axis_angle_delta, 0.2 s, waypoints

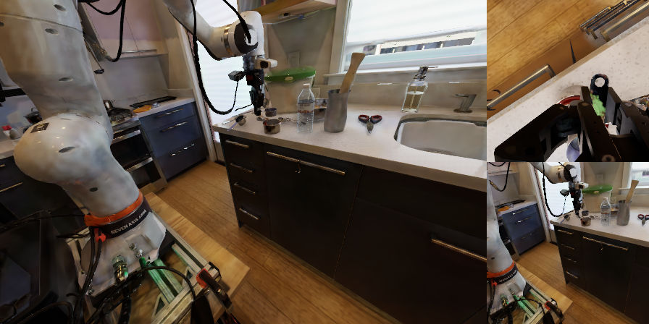R 602 -8 103, -2 0 -100, 58 82 -1, 17. Camera -16 -496 314, 61 61 -50, 65 -75 -13

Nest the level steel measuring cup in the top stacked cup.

position: -1.5 -1.7 -0.8; rotation: -0.45 -0.62 0.64 0.8; gripper: 0.1
